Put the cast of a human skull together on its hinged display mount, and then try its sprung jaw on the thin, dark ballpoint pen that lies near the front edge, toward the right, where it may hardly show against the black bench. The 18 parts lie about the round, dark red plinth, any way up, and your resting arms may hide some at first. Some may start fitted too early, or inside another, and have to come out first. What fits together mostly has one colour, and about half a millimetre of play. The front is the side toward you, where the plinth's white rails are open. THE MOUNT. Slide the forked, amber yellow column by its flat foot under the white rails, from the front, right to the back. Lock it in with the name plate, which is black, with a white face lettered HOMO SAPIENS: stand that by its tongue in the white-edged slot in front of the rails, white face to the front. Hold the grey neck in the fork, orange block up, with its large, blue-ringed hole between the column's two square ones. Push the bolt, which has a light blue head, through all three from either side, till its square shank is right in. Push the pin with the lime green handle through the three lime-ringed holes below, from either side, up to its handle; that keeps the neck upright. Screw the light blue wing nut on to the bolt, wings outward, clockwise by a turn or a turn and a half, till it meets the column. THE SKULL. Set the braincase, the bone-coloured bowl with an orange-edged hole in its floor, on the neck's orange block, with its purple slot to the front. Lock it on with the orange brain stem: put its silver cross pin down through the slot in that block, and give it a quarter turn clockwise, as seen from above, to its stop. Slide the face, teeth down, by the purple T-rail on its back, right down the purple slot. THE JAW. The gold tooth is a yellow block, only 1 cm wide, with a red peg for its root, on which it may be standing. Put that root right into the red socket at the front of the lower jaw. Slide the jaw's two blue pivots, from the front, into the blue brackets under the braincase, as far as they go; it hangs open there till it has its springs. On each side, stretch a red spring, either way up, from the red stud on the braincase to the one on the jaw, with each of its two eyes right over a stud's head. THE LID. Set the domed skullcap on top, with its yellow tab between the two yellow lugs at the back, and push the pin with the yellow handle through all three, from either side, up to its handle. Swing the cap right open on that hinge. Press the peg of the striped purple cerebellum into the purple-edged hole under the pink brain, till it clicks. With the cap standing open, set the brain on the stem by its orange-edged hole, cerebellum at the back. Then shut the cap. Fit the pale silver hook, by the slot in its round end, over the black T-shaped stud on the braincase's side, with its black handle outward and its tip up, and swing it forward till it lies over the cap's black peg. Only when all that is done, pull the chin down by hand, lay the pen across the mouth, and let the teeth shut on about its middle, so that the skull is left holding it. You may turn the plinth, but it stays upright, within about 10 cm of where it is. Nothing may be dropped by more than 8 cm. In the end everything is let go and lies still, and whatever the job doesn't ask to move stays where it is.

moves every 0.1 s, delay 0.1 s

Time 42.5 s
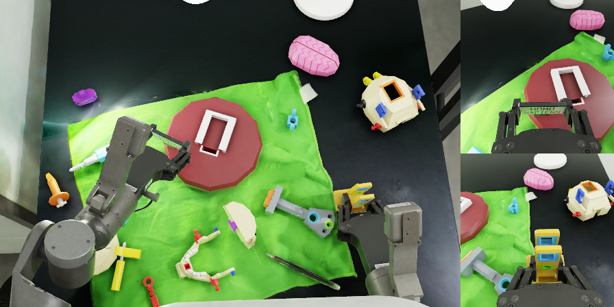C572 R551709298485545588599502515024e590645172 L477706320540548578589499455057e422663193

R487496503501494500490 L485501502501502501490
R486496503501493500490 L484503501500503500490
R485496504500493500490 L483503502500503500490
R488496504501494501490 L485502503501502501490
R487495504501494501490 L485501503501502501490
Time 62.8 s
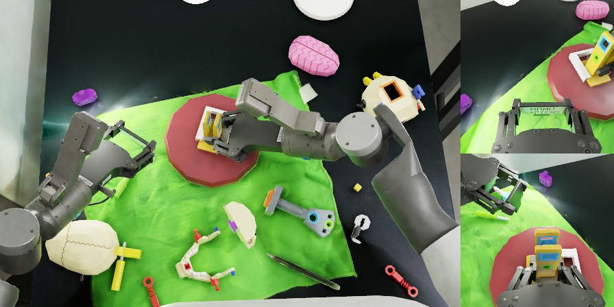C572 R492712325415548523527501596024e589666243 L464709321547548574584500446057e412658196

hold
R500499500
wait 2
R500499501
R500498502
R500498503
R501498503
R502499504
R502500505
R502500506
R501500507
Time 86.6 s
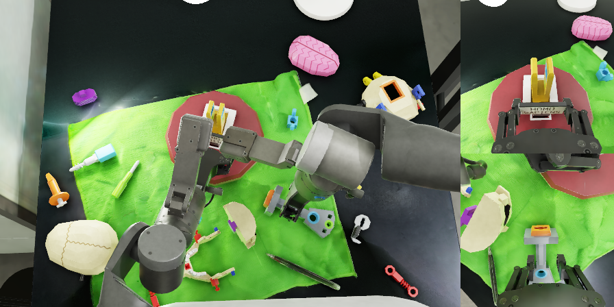C572 R526713295491599504538500592031e605621279 L495709322521551583597500475058e439670198

R497499497
R498500499
hold
hold
hold
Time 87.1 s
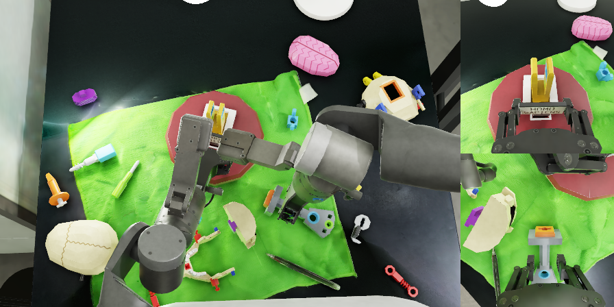C572 R525712295490599503538501593031e605621280 L495709322521551583597500475058e439670198

R500504500 L500499500501499500490
R500508500 L500498500
R500511499 L500501499
R500511498500501499500e491489509
R500510498e490485511 L500502500
R502508502 L500502500
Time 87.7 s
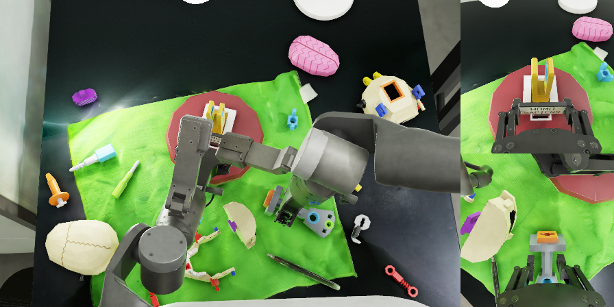C572 R524716294490599503539501592031e604620281 L495709322521550584597500476058e439670197

R501506501
R500506500e493490506 L500501500
R500507499e492488508
R502506501 L500501500
R501505501 L500502500
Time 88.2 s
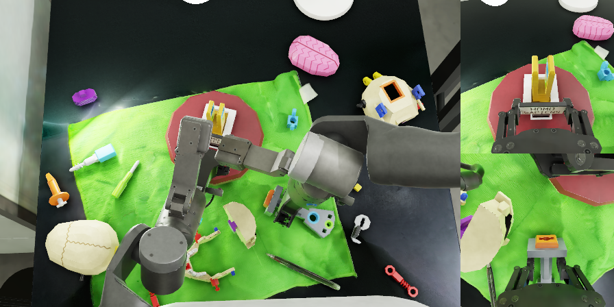C572 R524720295491599504538500592031e600615285 L494710322521550584597500476058e439670197

R500505500 L500502501
R500505499e493493505 L500502501
R500505498e492491506 L500501501
R501503501 L501502500
R501502500 L501503500
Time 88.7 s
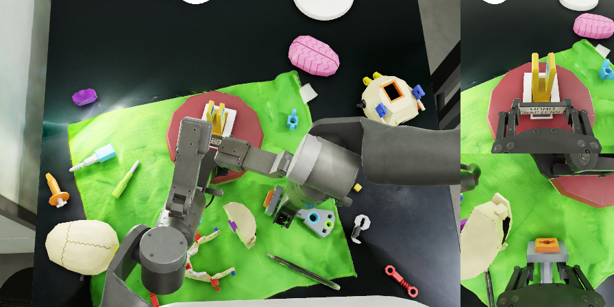C572 R524722295491599504538500592031e598613286 L494711322521550584597500476058e439670198

R500500500 L501502500
L501502500
Re496492503 L501503500
Re495491504 L501502500
L501502500
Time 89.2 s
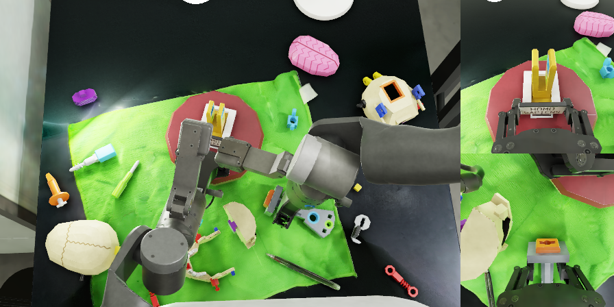C572 R524722295491600504538500592031e597612287 L494712322521550584597500476058e439670198

L501503500
L500503500
R500500500500500500469 L500503500
R500500500500500500469 L501503500
R500500500500500500481 L500503500
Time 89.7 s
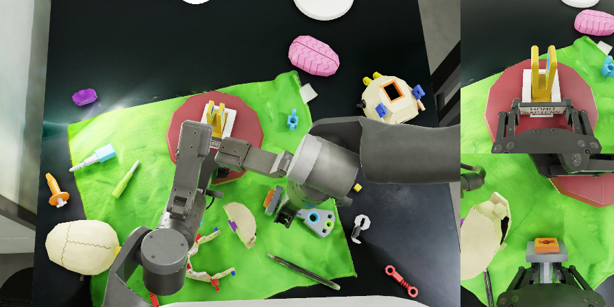C572 R524722295491600504538500592018e596611287 L494713322521550584597500476058e439670198

R500500500500500500486e497494502 L500502500
R500500500500500500485e497494502 L500502500
R500500500500500500485 L500502500
L500502500
L500502500
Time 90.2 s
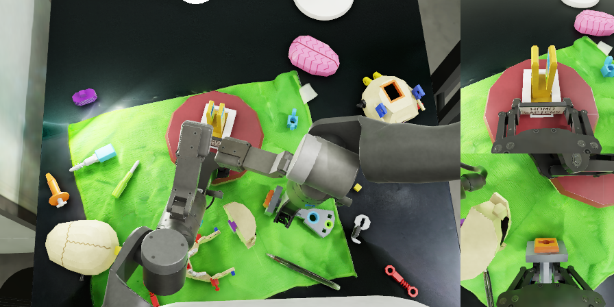C572 R524722295491600504538500592016e595610288 L494713322521550584597500476058e439670198

L500502500
L500502500
L500502500
L500502500
L500502500
L500502500
L500502500
L500502500
L500502500500500500514
L500501500500500500512
L499498495500500500510
L498493490
L497493488
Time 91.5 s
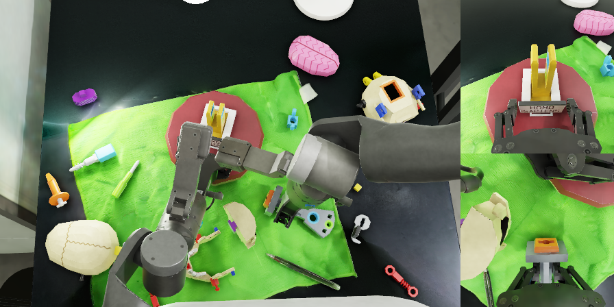C572 R524722295491600504539500592016e595610288 L494713321521550584597500476068e439669197

L494494489498501502500
L491494489497503503500
L490493491498503502500
L487497496496506504466
L485500500493510507466
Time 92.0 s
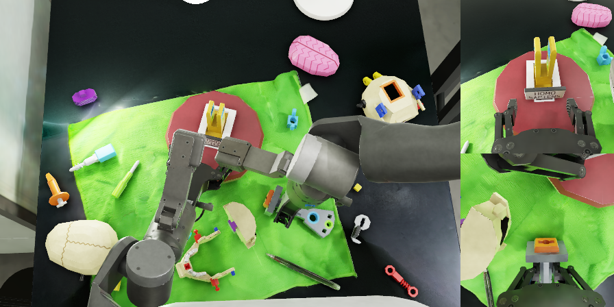C572 R524722295491600504539500592016e595610288 L491711316523554581596502471063e434667194

L486497504495508506476
L487496505494507506493
L486499502492509507500
L487496505496507506500
L487497505495507506500
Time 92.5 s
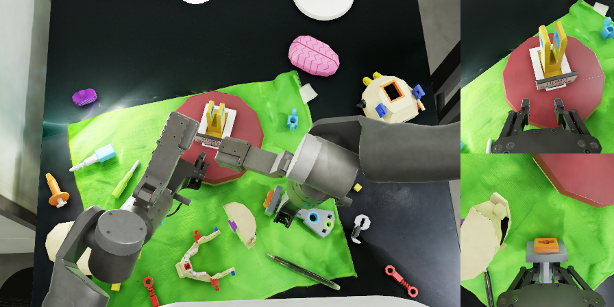C572 R524722295491600504539500592016e595610288 L485712316528567569589508456034e424666202

L487499502491509507500
L488496505494507506500
L488496506494506506500
L488500502491508506500
L488499504494506506500
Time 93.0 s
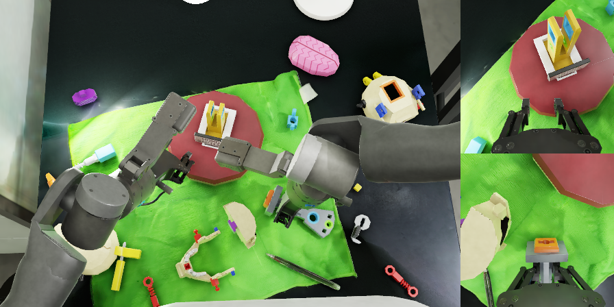C572 R524722295491600504539500592016e595610288 L480712316529579554581510443034e417664214

L487499504494506506500
L487501501490508507500
L486499504493506507500
L487498505494506507500
L487501501491507507500e463454550
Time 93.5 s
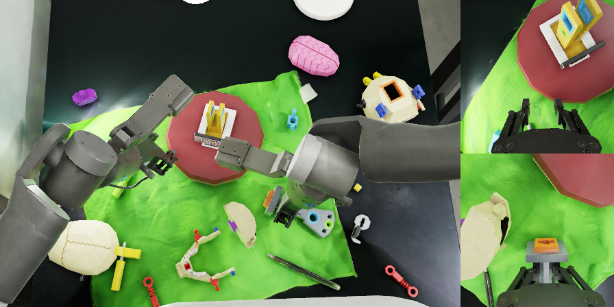C572 R524722295491600504539500592016e595610288 L474713317526588539573509432034e408658229

L479500506494506509500
L481499506494505509500
L485500502490505509500e486453546
L482498506493505510500e491457540
L481497509494505510500
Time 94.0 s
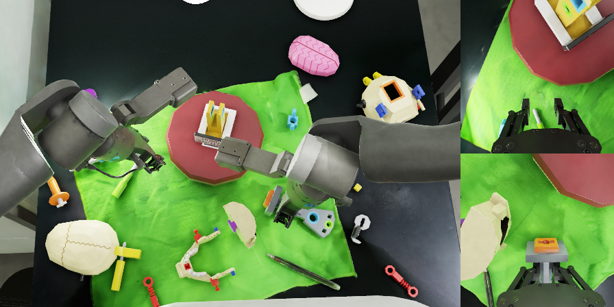C572 R524722295491600504539500592016e595610288 L468714316517596521565506424034e398637250

L484499504492505509500
L486498505493504508500
L488498504494504508500e509466529
L488499503493503508500
L488498504494503508500
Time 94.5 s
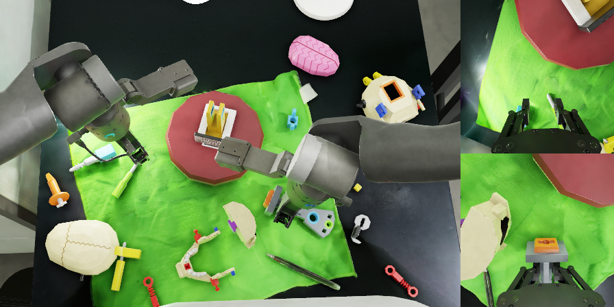C572 R524722295491600504539500592016e595610288 L461714317504600507558504419034e400621266

L490499503495502507500
L492499502496503506500
L492499501496503506500
L492500501496502506500
L493500501497501505500
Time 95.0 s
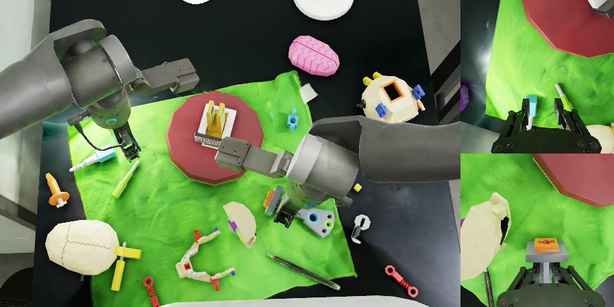C572 R524722295491600504539500592016e595610288 L457713317494600499554503416034e406611274

L493500501497501504500
L494500500497502504500e513483511
L495500501498502503500e513482510
L495499503499502503500
L495499502499501503500
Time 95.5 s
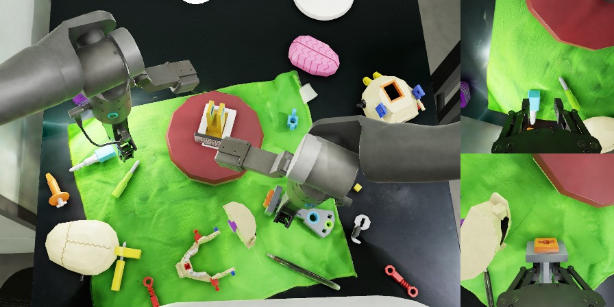C572 R524722295491600504539500592016e595610288 L454713317486599494552502415034e413604279

L496499501498501503500
L496500500498501504500e516484510
L496500501498501504500e518482510
L493499503499502504500
L494499502499501503500
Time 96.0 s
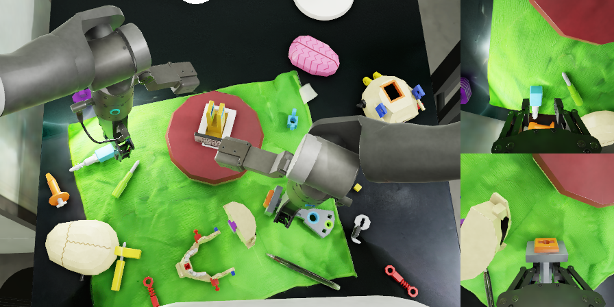C572 R524722295491600504539500592016e595610288 L452713317481598490551501414034e419599283

L496500501499502503500
L496500501498502503500e514491507
L496500500498501503500e515490507
L496499502499501503500
L498500501
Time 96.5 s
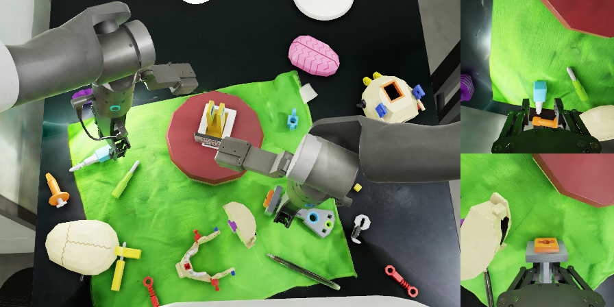C572 R524722295491600504539500592016e595610288 L450713317476596488549501413034e424596285

hold
hold
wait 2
L500503500
L499506500
L498508499500501499500
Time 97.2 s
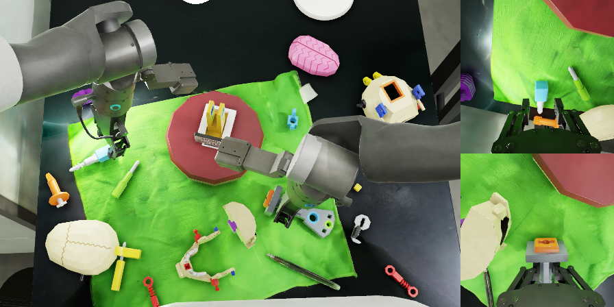C572 R524722295491600504539500592016e595610288 L450714318475596488549501413034e425596285

L498508499
L498507498
L499507498
L499506499
L499504499
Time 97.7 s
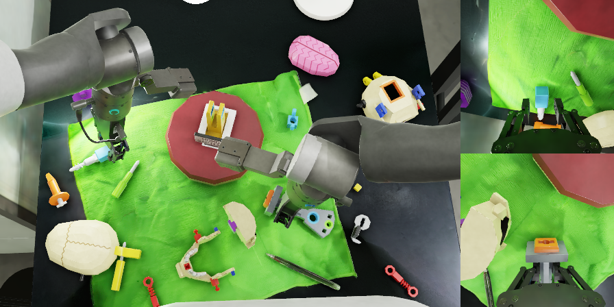C572 R524722295491600504539500592016e595610288 L449717317476596488548501412034e425598285

L499504499
L499505499
L498505499
L498504499
L499504500
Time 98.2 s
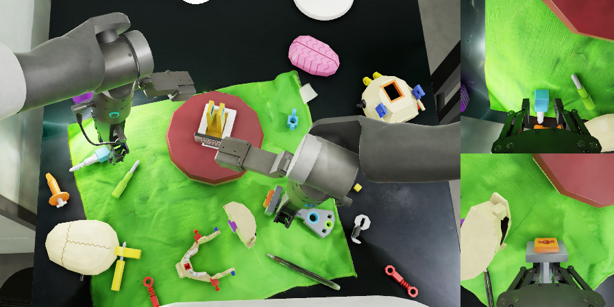C572 R524722295491600504539500592016e595610288 L449719317476596488548501412034e424599285

L499505500
L499505499e496506498
L499505499e495506498
L500504498
L499504498
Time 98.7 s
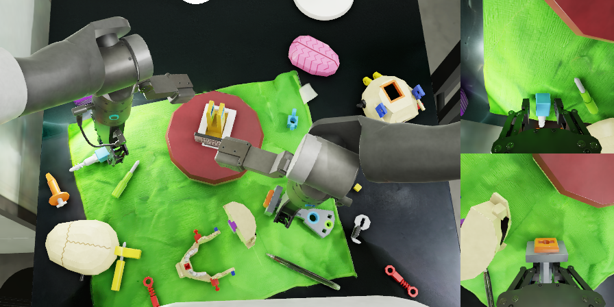C572 R524722295491600504539500592016e595610288 L448720317476596488548501412034e424601285

L499504499
L499502500500500499466
L500501500501501499467
L499500500500500500479
L500500499500500500483
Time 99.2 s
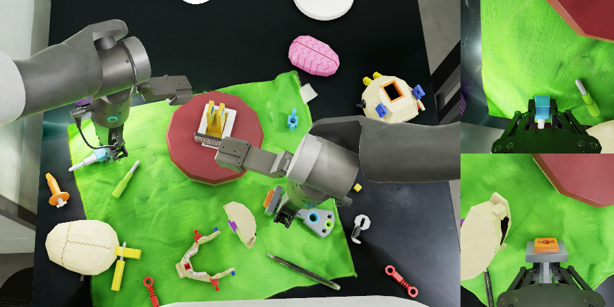C572 R524722295491600504539500592016e595610288 L448722317477597488548501412019e423602285

L500500500500500500483
L500500499500500500483
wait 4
R500494501 L500494500
R499488502500500501490 L501488500500502500490
R499485503 L501485502
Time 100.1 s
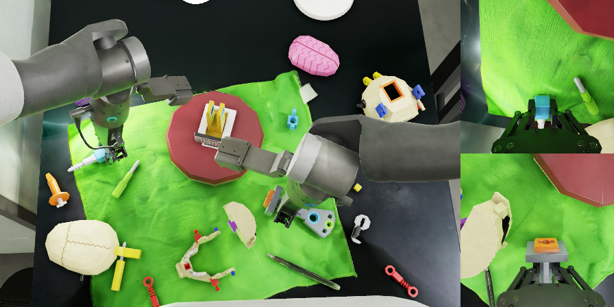C572 R524721295491600504538500592016e596609288 L448720317476596488547501412019e423601285

R500488502501500502490 L499488501501502499490
R497489504501500504490 L499492502502506499490
R495489506501500506490 L501495503502510498490
R494487509502500507490 L502495503502511497490
R496490506501500505490 L500496502502508498490e492497496
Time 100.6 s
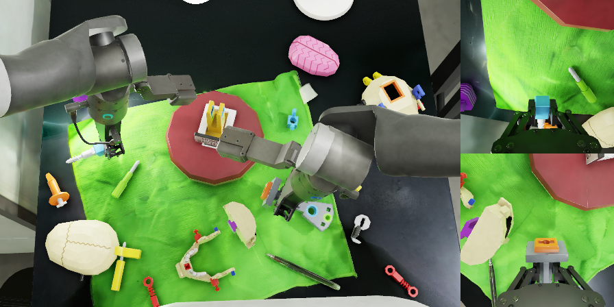C572 R523715297484599505538501592016e600606286 L449716318478597493537502407019e421596284

R495491506501500506490 L500497501502508499490e491500495
R493490507502500508490 L503498500502510498490
R494489509502501508490 L505498501501512497490
R495491506501500506490 L501497501501509498490
R495491507502500507490 L500497501502508499490e491502495
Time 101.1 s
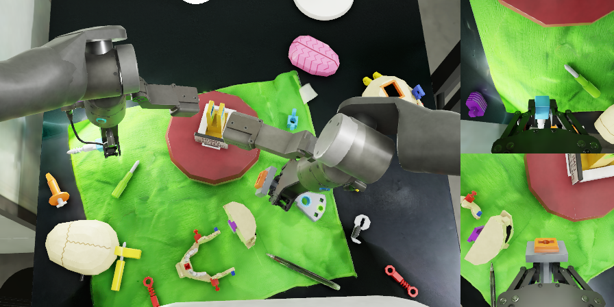C572 R520710300473596508538503593016e605604283 L450714319481598500521504402019e418594282

R494489507502500508490 L501498501502510499490e489505494
R494489508502500508490 L504499499501511499490
R495491507502500507490 L504499500501509499490
R495491507502500507490 L502498501501509499490e493503496
R494490507502500508490 L502498501501511499490e490505494
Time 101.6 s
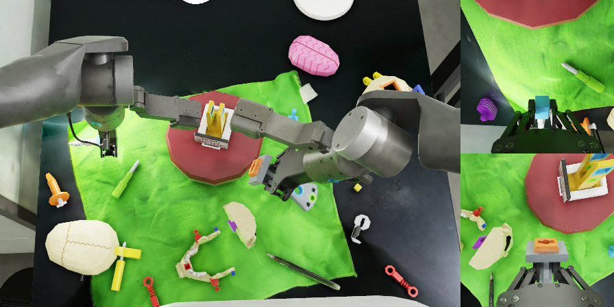C572 R516705304460591511537505593016e609603280 L451713320483598506504507400019e415593280

R494489508502500509490 L505499499501511498490
R496491506502500507490 L504499499501508499490
R496491506502500507490 L501498501501509500490
R494489506502499508490 L501498502502511500490e492504495
R494489508502500508490 L501498501502511500490e489507493
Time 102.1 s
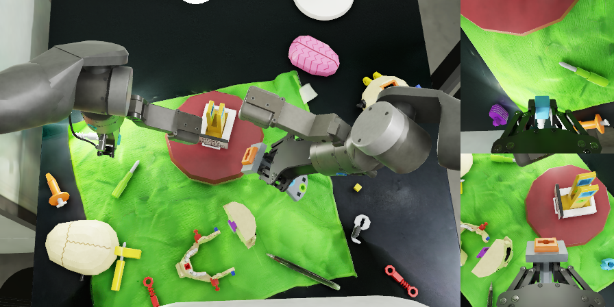C572 R513700307447584514535506594016e613603276 L452712321486598512486510402019e413593279

R496492507502500507490e508507492 L503500498501508499490
R496492507502500507490e508508492 L504500500501509499490
R495491507502500508490 L503499501501511500490
R494489509503500509490 L501498502502511500490e492504494
R496493507502500507490 L501499501501509500490e490508493
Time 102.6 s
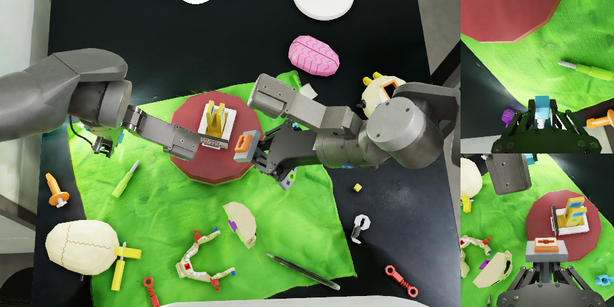C572 R510695310436575517533507594016e617605273 L453712321489598518468513406019e410594277

R496493507502500507490 L502500499501508499490
R495491507502500508490 L503499501502511500490
R495490508502500509490 L502499502502512500490
R497493507502500506490 L501499502501509500490e493506495
R497493507502500506490 L500499501501508501490e492509494
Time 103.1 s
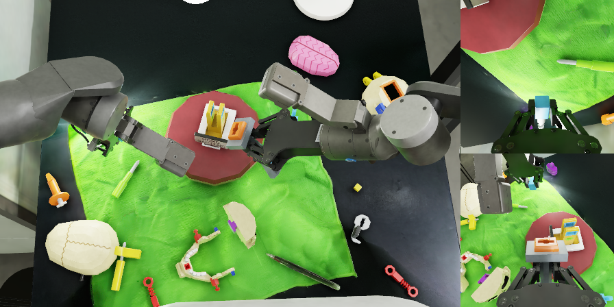C572 R506690313426564519531507595016e618607271 L454711322493597522452516414019e407595275

R495490508502499508490 L503500500501510500490
R495490509503499509490 L504500500501512500490
R497493507502500507490 L501500501501509500490
R497493506502500507490 L501499502501509500490e493506494
R496491508503500508490 L501499502502510501490e492507493
